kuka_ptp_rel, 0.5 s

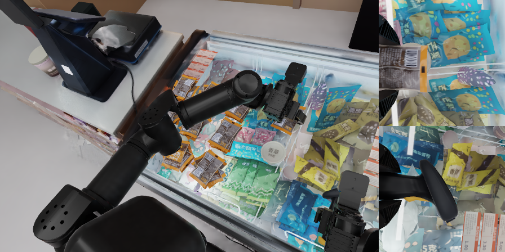R joints -96 -82 105 -140 -141 32 -65, 333 -242 32, 34 3 -94, 10 -99 0, 40. L joints -81 4 -76 -48 131 49 68, 599 -25 11, 34 -3 -94, -9 -100 0, 66. Camera 145 -164 820, 30 47 -83, 48 -82 -30

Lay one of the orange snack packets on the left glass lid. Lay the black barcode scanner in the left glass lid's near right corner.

R: PTP_REL {A1 0.48, A2 -0.07, A3 0.37, A4 0.10, A5 0.96, A6 0.01, A7 0.64}
R: GRIP(22.1)
L: PTP_REL {A1 -1.19, A2 0.27, A3 -2.70, A4 -0.28, A5 2.03, A6 -1.02, A7 -0.88}
L: GRIP(59.2)
